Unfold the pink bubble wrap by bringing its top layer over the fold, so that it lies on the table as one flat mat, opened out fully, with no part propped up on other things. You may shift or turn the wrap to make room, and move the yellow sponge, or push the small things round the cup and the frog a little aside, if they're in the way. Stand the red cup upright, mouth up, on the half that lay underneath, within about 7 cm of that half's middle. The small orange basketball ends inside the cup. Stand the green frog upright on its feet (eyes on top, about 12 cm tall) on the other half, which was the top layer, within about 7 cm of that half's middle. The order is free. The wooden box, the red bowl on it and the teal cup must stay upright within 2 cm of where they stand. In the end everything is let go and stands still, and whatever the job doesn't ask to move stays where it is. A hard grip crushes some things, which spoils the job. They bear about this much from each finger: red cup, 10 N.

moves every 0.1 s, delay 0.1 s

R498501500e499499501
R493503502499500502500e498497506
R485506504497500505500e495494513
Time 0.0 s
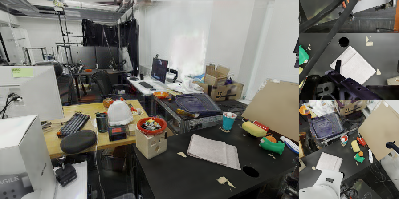C520 R637520379496599490408493463086e676435273

R474509508495499509500e491490522
R464513513494499512500e486487532
R457516519492500515500e482484542
R451519525491501517500e477482552
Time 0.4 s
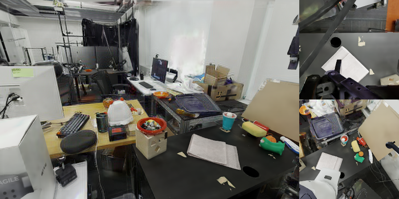C520 R628523379487598485409482464086e673433278

R446522531491502518500e472482561
R444526538491503519500e468484569
R443532543491505519500e464488575
R444538549492508519500e460493580
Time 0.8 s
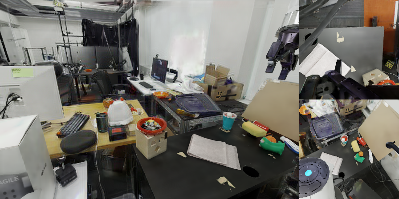C520 R612530386467592477413461469086e666429293

R447545554492511518500e456499583
R451553559494513517500e453506585
R457561562495515514500e451514586
R465570564497517512500e450522585
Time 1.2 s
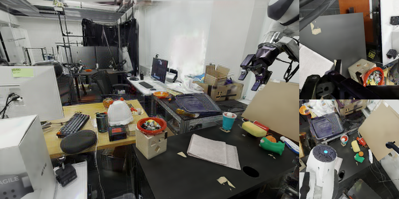C520 R597544399448582476419444484086e655430314

R473578564498518509500e449530583
R482586563500519506500e448537579
R492592560501520502500e448544574
R502597556502520499500e450550568
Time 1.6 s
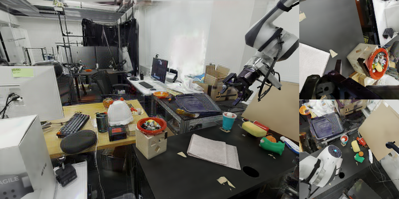C520 R590567414437576486423436503086e642438335

R512600550503520496500e452555562
R521601543504520493500e455558555
R528599536504519491500e458560548
R533595529504517489500e461560541
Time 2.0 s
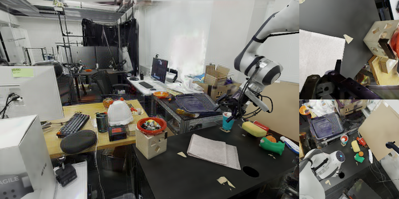C520 R595597424438579501423439519086e629452351

R537588522504515488500e465559534
R539581517504513487500e469556528
R539571513504512488500e474552522
R536561510504510488500e478546517
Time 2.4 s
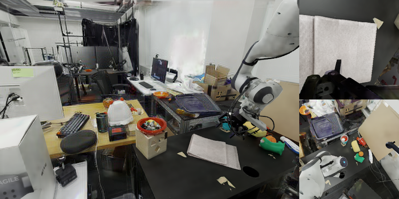C520 R608624427449585512420448532086e621468362

R532549508504508490500e482539513
R526537507504506491500e485531508
R518524508503504493500e489521505
R510512509503502495500e492512502
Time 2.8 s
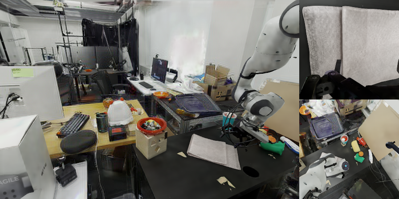C520 R615635426456588515419454536086e617476365

R505504509503501497500
R503499509503500498500
R503498508503500498500
R503499507502500498500
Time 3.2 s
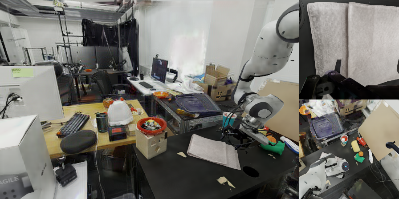C520 R616636427457589516419454536086e616479365

R503499506
R502499504
R501500503
hold
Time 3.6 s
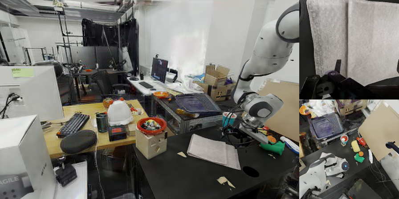C520 R616636428458589517418455535086e616479365

hold
hold
hold
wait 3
R500507499500501500485
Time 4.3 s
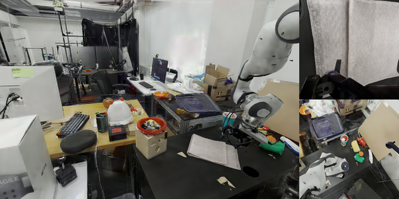C520 R616636429459589517418455535084e615480365

R501514499500501500485
R502520498500501500474
R501524498500501500484
R500526498500501501471
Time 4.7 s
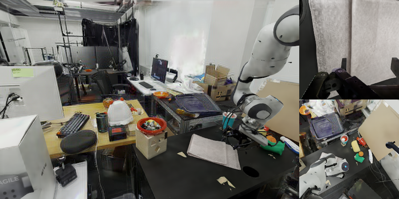C520 R618640428460590518418456536062e615482366

R498526499500501501480
R497520500500501502489
R496517501500500502493
R495514501500500502495
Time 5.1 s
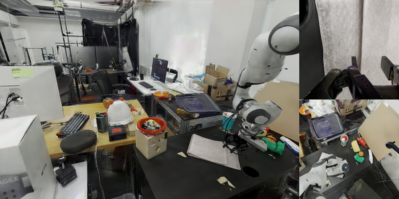C520 R618646428461590519418457537040e614487367

R495510502
R494510501
R494509501
R494508501
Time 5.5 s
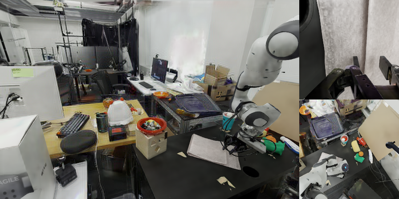C520 R618649428461590519418457537036e613490368

R494509501
R494509501
R494508501
R494507501
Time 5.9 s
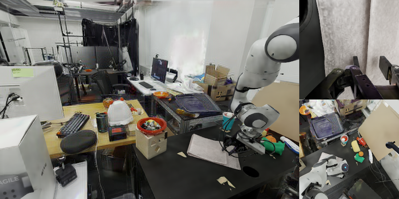C520 R618650428461590519418457537036e613492368

R494507501
R494507501
R494507501
R494507501
R494507501
R494507501
R494507501
R494507501
R494507501
R494507501
R494507501
R494507501
R493503502
R492499504
R486499507
R480499509
R481500508499500502464
R488501504499501501464
R496501500498502501468
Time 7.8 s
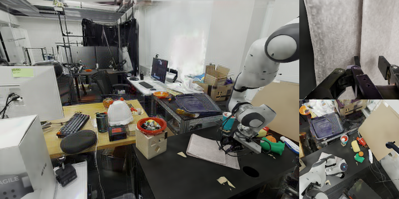C520 R613650431459589519418454535023e613492368

R500500499498502500478
R501499498498502501486
R501499498498502500487
R501499498498502500487
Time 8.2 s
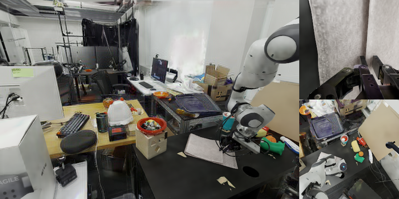C520 R612650431459589519418454535014e613492368

hold
R501499498
R501499498
R501499498
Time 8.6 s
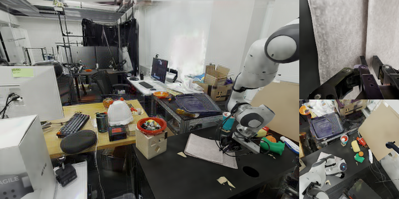C520 R612650431459589519419455537014e613492368

R499491499
R497483500
R494471501
R490461502
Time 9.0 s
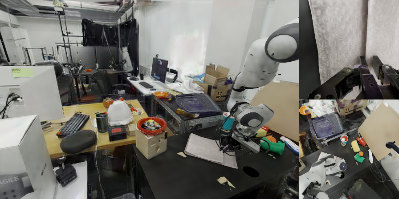C520 R613649432460590519418456538014e614491368

R491465499
R492473495
R495483492
R496491490
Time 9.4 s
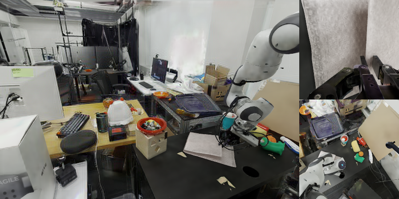C520 R611642434459589520419455538014e614486367

R497494490
R496494491
R496494493
R497494496
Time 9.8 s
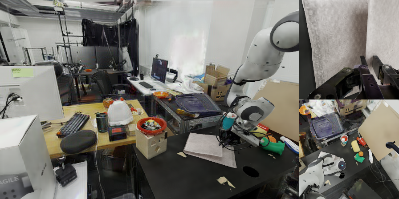C520 R610641432460590518419456538014e614485366

R499495499
R501497501
R502499502
R502500502
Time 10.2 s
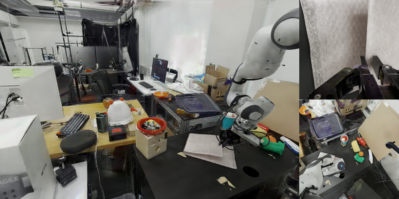C520 R610640431460590519418456537014e613483365

hold
hold
R498502500
R498502500
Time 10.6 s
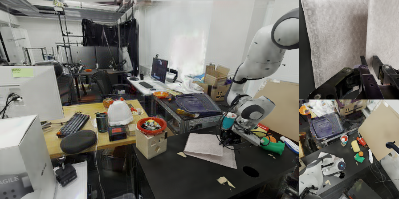C520 R611640432460590519419455537014e613483365

R499502500
R500502500
R500502500
R501502500
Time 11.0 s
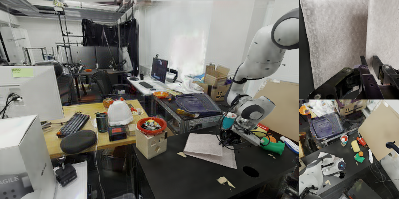C520 R610640431459589518419455537014e613482365

R501502500
R493483503499497498490
R486464505498493495490
R476446507497489491490
R467433508497488488490
R465436505497487486490
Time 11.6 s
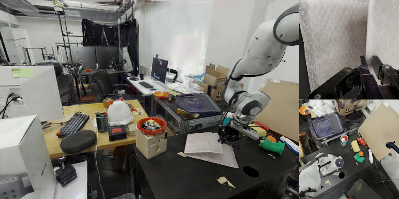C520 R606631434463592511412461528014e611478361

R466444500498487484490
R469455497498487483490
R473463497499487482490
R471468496499486482490
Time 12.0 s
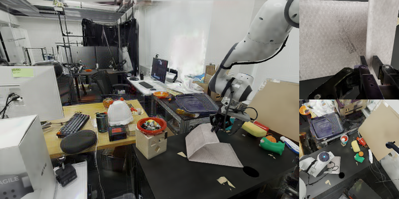C520 R594616434476597503404476513014e605470351

R468471495500486483490
R463474494500486484490
R459477494501485484490
R458481492502485484490
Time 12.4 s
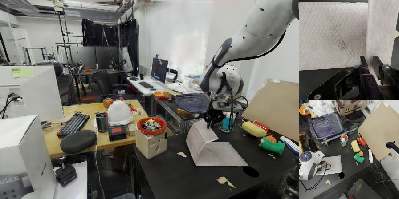C520 R585608430493600499400493496014e598468341

R457485491503485483490
R459491489504486483490
R459495488505486483490
R460499486506486483490
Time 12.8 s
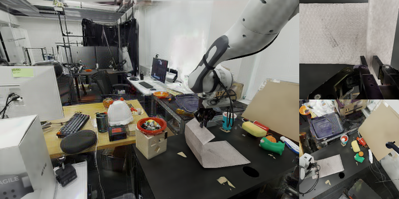C520 R573604423508600500403508479014e591469331

R461501485507487484490
R461504483507487484490
R462507481508488485490
R464508481508488486490
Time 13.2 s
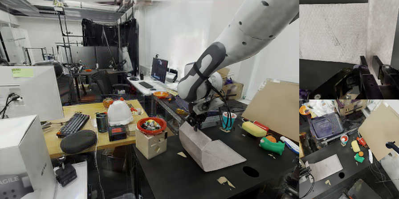C520 R563605415523597506409523465014e585473320

R465511480508489487490
R465513479508490487490
R466514480508491488490
R466517481509492489490
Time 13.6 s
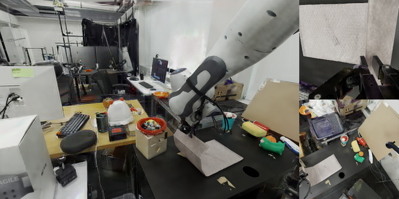C520 R554608406533593514418536456014e580479310

R466520481509493490490
R466525483508494491490
R467528484508496492490
R468534488507497494490
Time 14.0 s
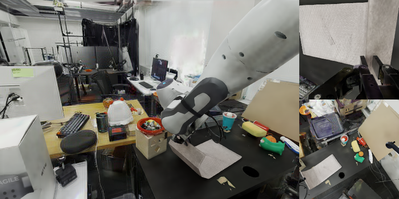C520 R546615397541588522425547453014e576489303

R471536491506498495490
R476531495504499497490
R481530498503499498490
R484528500
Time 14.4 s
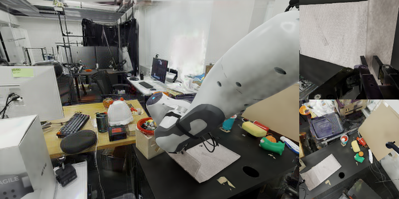C520 R543622395544586526428551453014e574497300

R485527500
R485524500
R486522500
R487520500
